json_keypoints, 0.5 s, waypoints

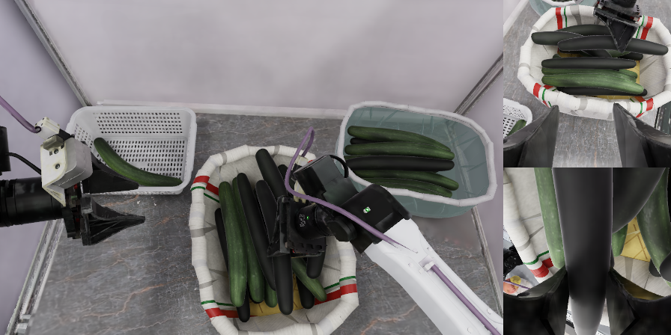R 259 -39 225, 14 47 -87, 4 -88 -47, 33. L 279 190 414, 29 -90 -32, -95 -31 2, 53. Camera 70 20 888, 49 -1 -87, 0 -100 1
{"right": {"points": [242.0, -96.0, 329.8, 257.9, -16.2, 237.7, 260.2, -62.5, 213.0]}, "left": {"points": [244.1, 298.3, 452.1, 244.3, 178.5, 414.8, 314.0, 201.5, 413.6]}}

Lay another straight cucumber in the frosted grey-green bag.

{"right": {"points": [239.8, -99.9, 342.3, 260.7, -22.0, 251.5, 262.8, -54.7, 231.9]}, "left": {"points": [244.3, 298.5, 451.4, 244.4, 178.7, 414.1, 314.1, 201.7, 412.7]}}
